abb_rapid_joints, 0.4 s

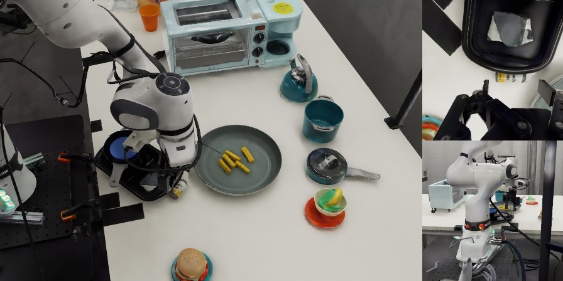R joints 5 10 -20 -144 10 153 19, 444 -120 55, -2 2 -100, 67 74 0, 78. Camera 363 -846 1031, 15 65 -75, 97 -23 0
MoveAbsJ [5.4,10.4,-19.5,-143.9,10.0,152.8,19.5], vmax, fine, tool0;
g_MoveTo 78.2;

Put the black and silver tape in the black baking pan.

MoveAbsJ [5.3,14.1,-18.6,-143.9,12.9,157.4,17.2], vmax, fine, tool0;
g_MoveTo 78.4;
